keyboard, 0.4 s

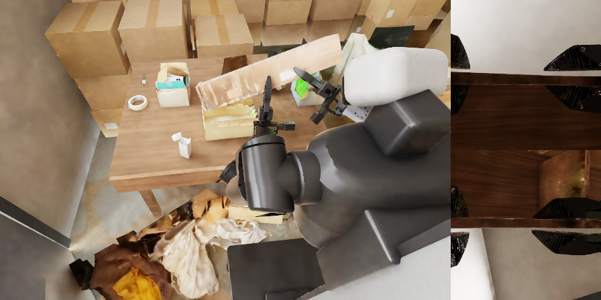R 272 535 814, -85 -45 29, -4 -49 -87, 11. L 170 568 801, 4 -87 49, 6 50 87, 11. Camera 1687, 0 79 62, 100 0 0

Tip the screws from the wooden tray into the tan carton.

R> r1 w1 x11 L> d1 s1 x11
